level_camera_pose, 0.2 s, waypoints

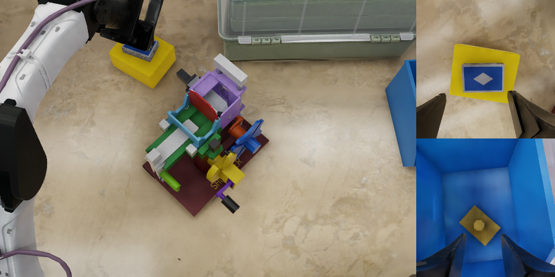R 449 768 333, 3 61 79, 100 1 -5, 46. L -163 729 520, 20 82 54, 93 2 -37, 82. Camera 849, -1 93 38, 100 1 0
R612692333503561579600501495046 L459682380520582554593502463082

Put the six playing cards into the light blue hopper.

R611693333503561579600501495046 L461685380522581554592501461082
